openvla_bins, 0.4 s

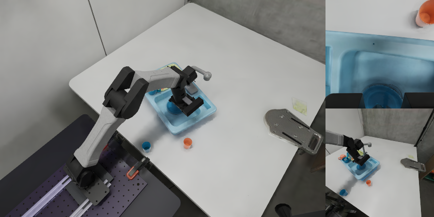R 82 -18 950, 28 56 78, -77 62 -17, 13. Camera 897, 0 -54 -84

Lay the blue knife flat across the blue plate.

127 128 128 128 128 127 30
